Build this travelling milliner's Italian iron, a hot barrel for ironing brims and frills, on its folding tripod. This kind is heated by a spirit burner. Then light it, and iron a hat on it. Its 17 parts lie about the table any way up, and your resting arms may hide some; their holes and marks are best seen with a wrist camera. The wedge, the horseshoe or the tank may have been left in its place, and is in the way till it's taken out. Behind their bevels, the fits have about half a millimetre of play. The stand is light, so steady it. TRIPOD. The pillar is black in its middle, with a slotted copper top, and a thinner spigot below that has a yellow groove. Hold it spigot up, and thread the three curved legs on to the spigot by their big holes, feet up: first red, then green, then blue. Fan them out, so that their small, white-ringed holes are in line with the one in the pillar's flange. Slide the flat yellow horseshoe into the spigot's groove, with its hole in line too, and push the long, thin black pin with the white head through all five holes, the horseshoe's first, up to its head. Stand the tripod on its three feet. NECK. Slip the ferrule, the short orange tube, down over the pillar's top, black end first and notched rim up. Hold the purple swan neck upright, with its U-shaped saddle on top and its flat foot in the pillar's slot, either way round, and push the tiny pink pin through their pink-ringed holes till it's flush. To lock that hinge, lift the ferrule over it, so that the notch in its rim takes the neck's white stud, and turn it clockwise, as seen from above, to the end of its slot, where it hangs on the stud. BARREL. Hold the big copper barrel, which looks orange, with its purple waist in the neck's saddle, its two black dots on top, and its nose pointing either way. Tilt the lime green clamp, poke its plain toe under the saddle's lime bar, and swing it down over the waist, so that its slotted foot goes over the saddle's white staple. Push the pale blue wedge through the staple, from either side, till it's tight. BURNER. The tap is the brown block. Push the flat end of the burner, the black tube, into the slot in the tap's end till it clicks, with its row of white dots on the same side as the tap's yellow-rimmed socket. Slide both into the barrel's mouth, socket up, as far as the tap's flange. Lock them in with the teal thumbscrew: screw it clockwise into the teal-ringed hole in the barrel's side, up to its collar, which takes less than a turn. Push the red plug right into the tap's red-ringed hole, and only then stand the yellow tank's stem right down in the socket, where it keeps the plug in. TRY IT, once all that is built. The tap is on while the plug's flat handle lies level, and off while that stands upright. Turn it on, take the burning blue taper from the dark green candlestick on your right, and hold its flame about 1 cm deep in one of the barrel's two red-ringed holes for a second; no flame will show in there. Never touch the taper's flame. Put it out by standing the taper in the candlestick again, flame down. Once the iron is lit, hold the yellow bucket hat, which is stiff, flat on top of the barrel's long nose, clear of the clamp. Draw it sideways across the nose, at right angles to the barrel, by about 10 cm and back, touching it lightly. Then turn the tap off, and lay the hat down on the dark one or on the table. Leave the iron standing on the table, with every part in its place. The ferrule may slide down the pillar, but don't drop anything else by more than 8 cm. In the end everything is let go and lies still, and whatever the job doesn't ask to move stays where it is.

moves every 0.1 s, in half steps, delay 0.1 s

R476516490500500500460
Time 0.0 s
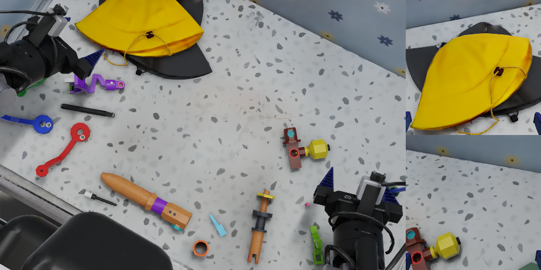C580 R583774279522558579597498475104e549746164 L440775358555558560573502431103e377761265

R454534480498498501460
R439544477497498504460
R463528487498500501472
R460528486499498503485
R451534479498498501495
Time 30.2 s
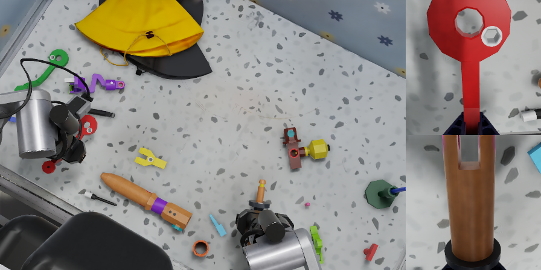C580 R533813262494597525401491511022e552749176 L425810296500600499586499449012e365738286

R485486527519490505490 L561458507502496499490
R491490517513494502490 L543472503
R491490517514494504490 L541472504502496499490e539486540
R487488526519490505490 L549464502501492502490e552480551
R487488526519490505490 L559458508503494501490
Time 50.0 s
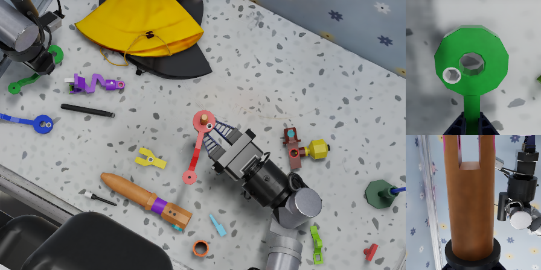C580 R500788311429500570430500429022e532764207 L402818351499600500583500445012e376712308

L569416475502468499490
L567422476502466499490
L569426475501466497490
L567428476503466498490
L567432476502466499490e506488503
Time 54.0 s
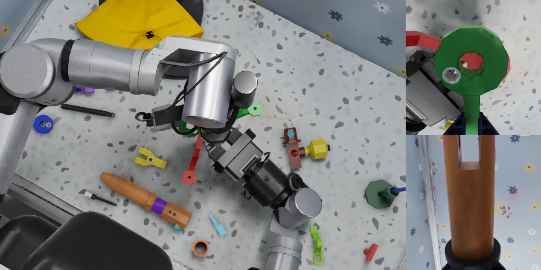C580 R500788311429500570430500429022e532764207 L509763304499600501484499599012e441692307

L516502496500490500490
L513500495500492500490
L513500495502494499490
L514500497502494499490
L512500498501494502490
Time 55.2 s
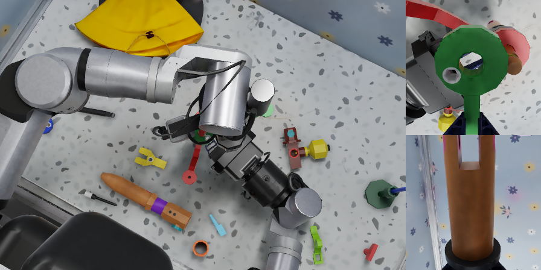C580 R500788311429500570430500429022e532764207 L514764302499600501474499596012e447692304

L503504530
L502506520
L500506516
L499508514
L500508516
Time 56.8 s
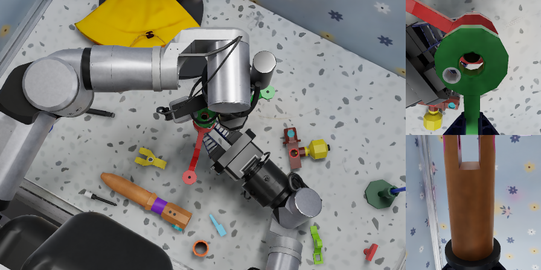C580 R500788311429500570430500429022e532764207 L515767311499600501473499596012e449695303

L500512500501498502490
L498514501
L500512500
L500512500
L500512500
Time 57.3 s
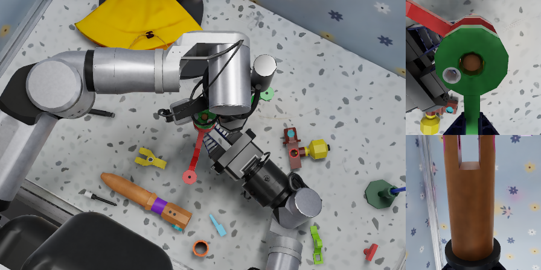C580 R500788311429500571429500429022e532764207 L515770312498600501473499596012e449696303

L500514500
L499512498
L499512498
L500512500
L500512500
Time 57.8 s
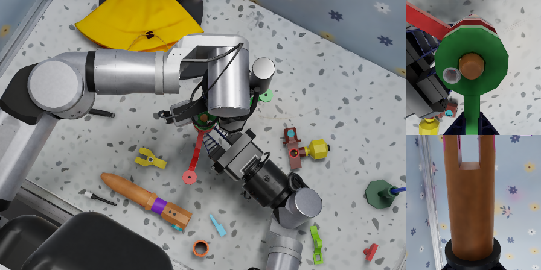C580 R500788311429500570430500429022e532764207 L515773312499600501473499596012e449698304

L500512500
L500512500
L500514500
L500514500
L500512500
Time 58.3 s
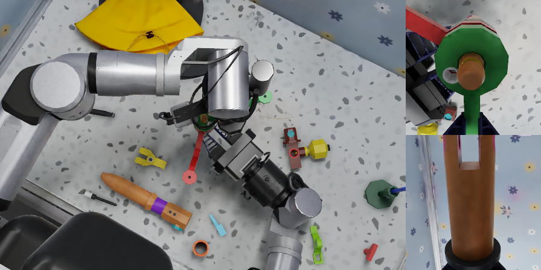C580 R500788311429500570430500429022e532764207 L515776312499600501473499596012e449699304

L500506500
hold
hold
hold
L500500500500500500516
L500500500500500500516
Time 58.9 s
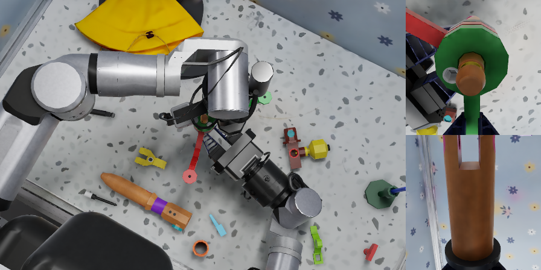C580 R500788311429500570430500429022e532764207 L515777312499600501473499596014e449700304

L500500500500500500512
hold
hold
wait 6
L495456503497502499500
L492410507496504497500
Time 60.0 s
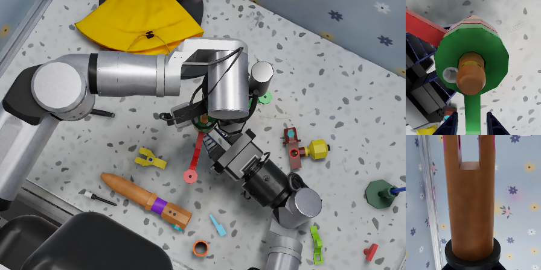C580 R500788311429500570430500429022e532764207 L515776311498600500473499596026e448700304

L479428528490510490512
L461476540480516486512
L457502538481510490506
L460504532481510490500
L454506537479514487500
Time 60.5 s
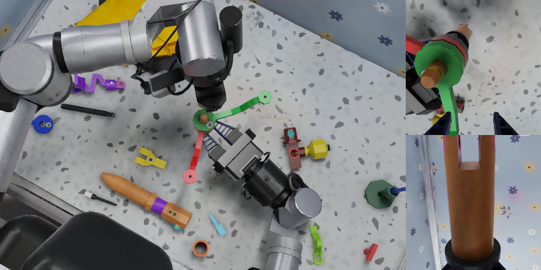C580 R500788311429500570430500429022e532764207 L507766319505599488484513598037e438697310

L454506540482508489500
L454508533484508488500
L449508531482510485500
L439512539482508485500
L442514531487506485500
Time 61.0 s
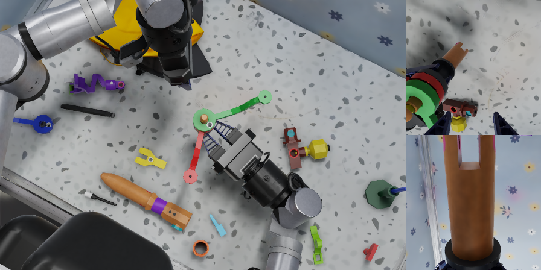C580 R500788311429500570430500429022e532764207 L493769329516594469500531595037e425703314

L439516525488504484500
L438516524487506482500
L459510516491502489500
L457512513496500489500
L447514512496502484500
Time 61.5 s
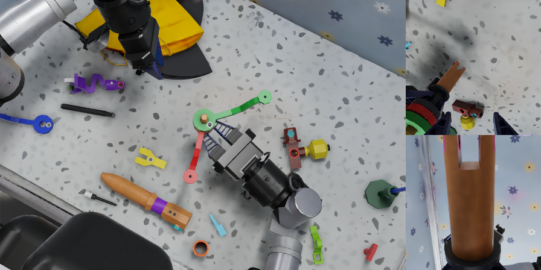C580 R500788311429500570430500429022e532764207 L480773334525589461508538592037e413708316

L431522516494500485500
L459512509497500490500
L458514507500498491500
L448516506501500486500
L430524510502498487500
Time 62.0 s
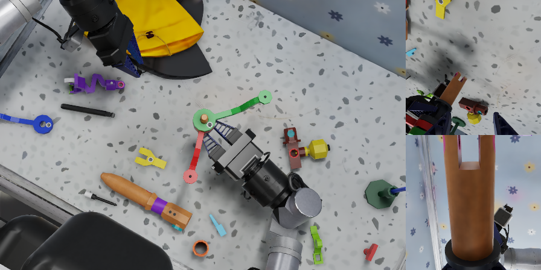C580 R500788311429500570430500429022e532764207 L464778337536584459514538591037e399711315

L458514503502500492500
L459514500503498494500
L447518500504498491500
L429526501505496493500
L458516499503498494500
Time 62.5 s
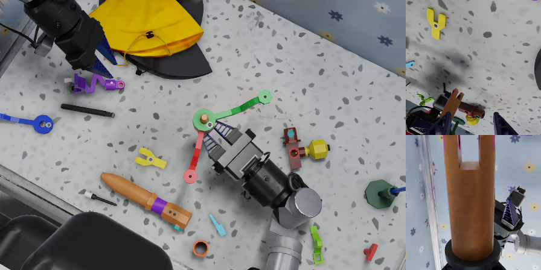C580 R500788311429500570430500429022e532764207 L452783338542583463515534593037e385713311

L457516497505500497500
L448518497509498495500
L434526496508496498500
L458516494
L459516493506500499500
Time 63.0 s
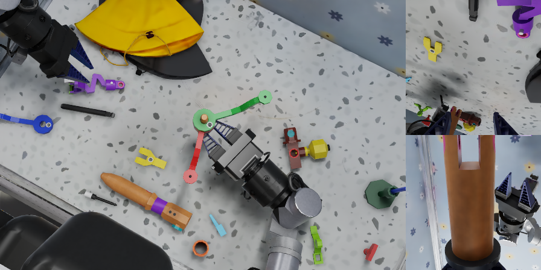C580 R500788311429500570430500429022e532764207 L438789337545583468514529595037e373711306

L448520493511500499500e453492469
L433528487511498503500e450488464
L460516490507498501500
L459516489507500501500
L448522486511500503500
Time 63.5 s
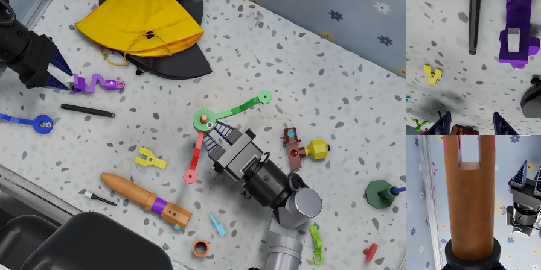C580 R500788311429500570430500429022e532764207 L425794335545586475514521597037e364709300

L435528482510500506500
L460516486506500503500
L460518486506500506500
L451524482510502506500
L439530477509502508500
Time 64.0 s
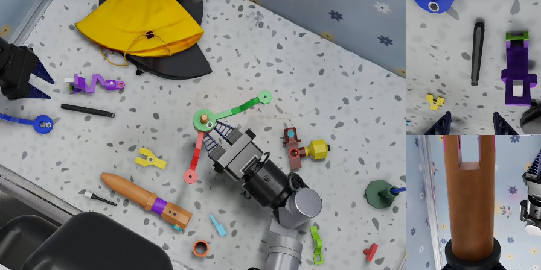C580 R500788311429500570430500429022e532764207 L412801332541589483513513598037e358703294

L460518481506502506500
L461518480506502506500
L449524478509502508500
L440530472509502511500
L460520479504502507500
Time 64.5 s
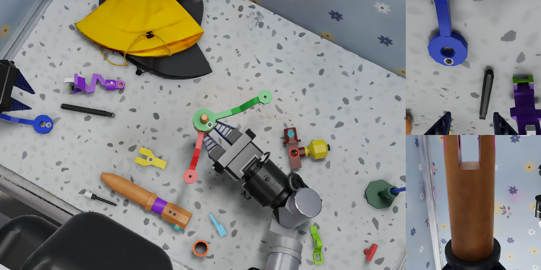C580 R500788311429500570430500429022e532764207 L399807327534593490515505599037e355697290

L469516481503502505500
L470514487506502506500
L471514484503500505500
L477510488505500504500
L481508490
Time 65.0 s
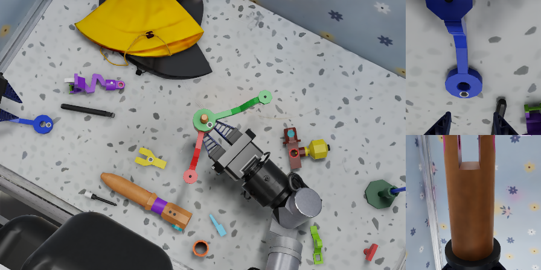C580 R500788311429500570430500429022e532764207 L391811323529595494516502599037e354694289

L485506490501502502500
L487506493
L488506495502500503500
L487504498
L490504494
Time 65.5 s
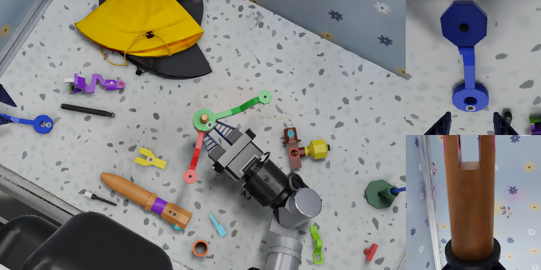C580 R500788311429500570430500429022e532764207 L387813321527596495517500599037e354693288

L489504497503500501500
L493502499
hold
hold
hold
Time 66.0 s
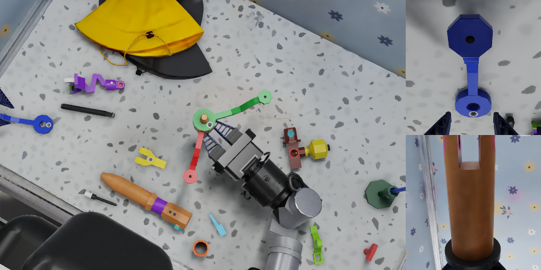C580 R500788311429500570430500429022e532764207 L385814321527596496517499599037e353694288

L506524499
L510544497499500503500
L515544498
L510522506
L506520503
L506522503
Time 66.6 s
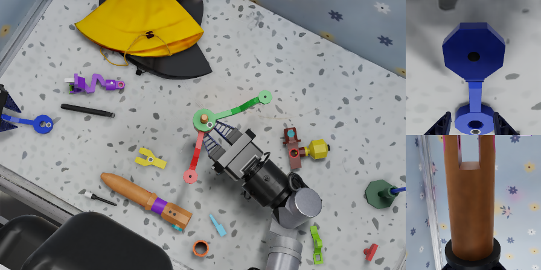C580 R500788311429500570430500429022e532764207 L387822320525597496517500599037e353701288

L508522502
L505516504
L505514502
L505514502
L506512503
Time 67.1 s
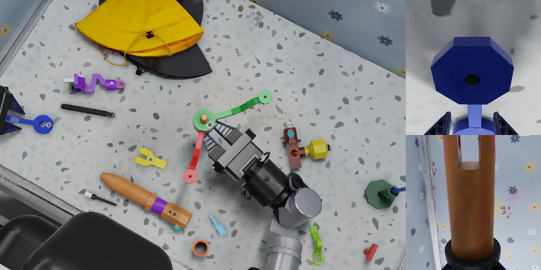C580 R500788311429500570430500429022e532764207 L388827320525597496517500599037e353705289

L505512504
L505512504
L504506503502500499463
L501502502502500499463
L500500500500500500478
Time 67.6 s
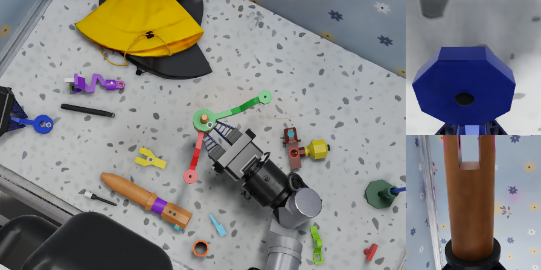C580 R500788311429500570430500429022e532764207 L389829320526597496517499599017e354708289

L501500502500498500490
L501500502500500500490
L501500502500500500490
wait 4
L504452500
L507404501
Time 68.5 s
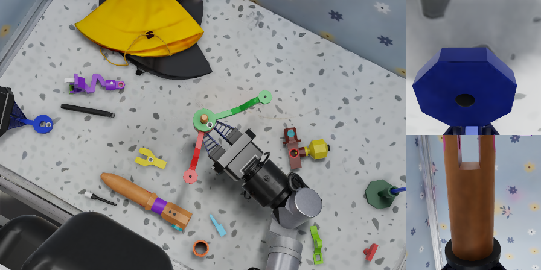C580 R500788311429500570430500429022e532764207 L389828320526597496516500599012e354707289

L538396506496506489490
L570414502489510476490
L587426504487510477490
L590430509488512479490
L601434505492516482490
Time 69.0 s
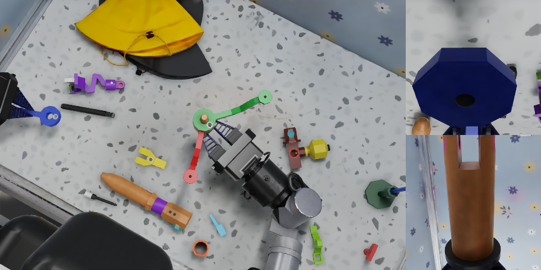C580 R500788311429500570430500429022e532764207 L403805320538591486523505597012e355695290

L601440500494518485490
L589448496496518489490
L573460495497514495490
L568464494498514497490
L549472498500510496490
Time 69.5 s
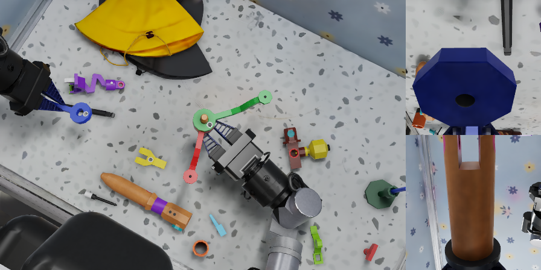C580 R500788311429500570430500429022e532764207 L425793320543587476536508593012e358699294

L546474497501510497490
L557472491500512500490
L570464490499514498490
L547474494499510498490e515524514
L547476494502510499490e518522515
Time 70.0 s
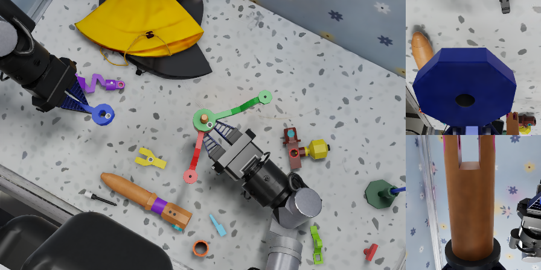C580 R500788311429500570430500429022e532764207 L438786318541586471545508589012e363703299

L555474492504512503490
L569464488504514500490
L545476491503510501490
L544480489504510503490
L555476487505512504490
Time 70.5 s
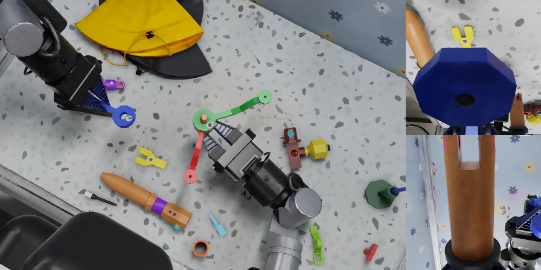C580 R500788311429500570430500429022e532764207 L451780316537588470552507585012e370708304

L567468485506514503490
L543480492504508503490
L544480489504508503490
L555478487507510505490
L569470484509512504490
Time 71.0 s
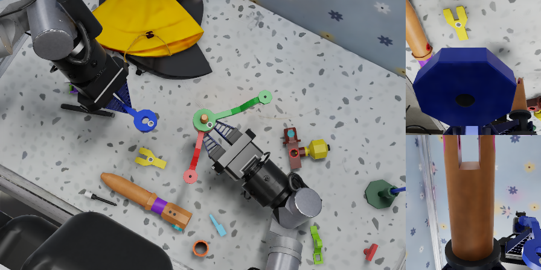C580 R500788311429500570430500429022e532764207 L465774314531591471559506580012e381710310

L542480490506508503490
L543482492507506505490e552508514
L555480487509506508490e569506516
L568470482509510504490
L543480492506508503490
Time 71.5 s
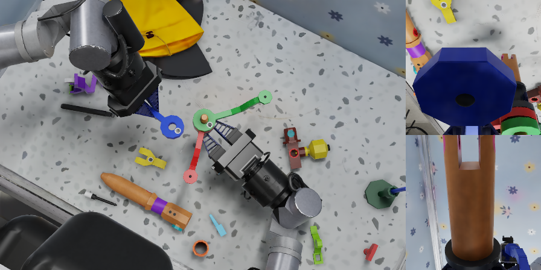C580 R500788311429500570430500429022e532764207 L479768310524594476565503576012e397711315

L535486492506506503490
L533488493506504503490
L534488490504504503490
L525492495504502503490
L520492495504502503490
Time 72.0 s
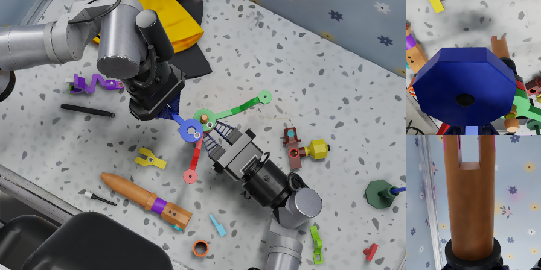C580 R500788311429500570430500429022e532764207 L488765308520596480568501573012e409709316

L516492496504504503490
L512494498
L511496499
L511496499501502502490
L511496496504502503490e513480499
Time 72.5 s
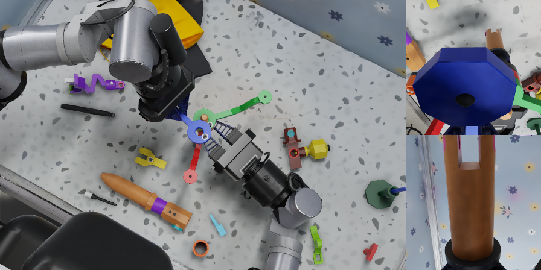C580 R500788311429500570430500429022e532764207 L493763307518597481569501572012e414707316

L510496497e512478500
L504498500
hold
hold
hold
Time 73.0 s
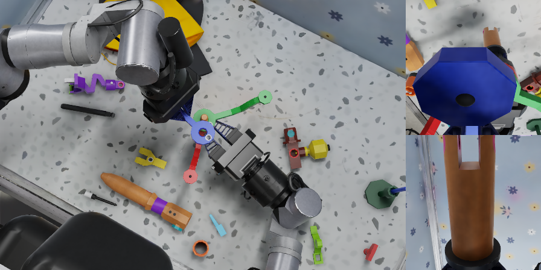C580 R500788311429500570430500429022e532764207 L494763307518597483570500572012e416705316

hold
L502502515
L504504528
L503506530
L502504520
L499504514
L501506513
